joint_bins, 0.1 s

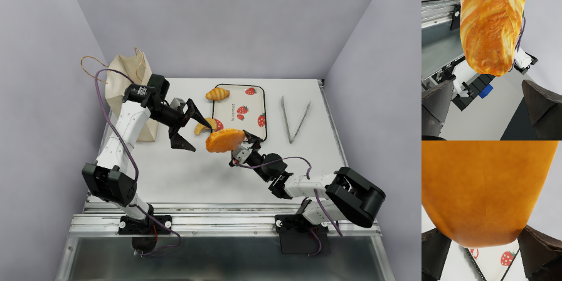R joints 48 78 18 61 9 -45, 289 -57 173, 77 64 0, 45 -54 71, 78. L joints -16 90 99 -87 54 -47, 215 87 324, -11 -82 -57, 47 -55 69, 86. Camera -168 64 963, 50 -1 -87, -1 -100 1

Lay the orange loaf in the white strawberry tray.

128 128 128 128 128 128 110 128 128 128 128 128 128 254
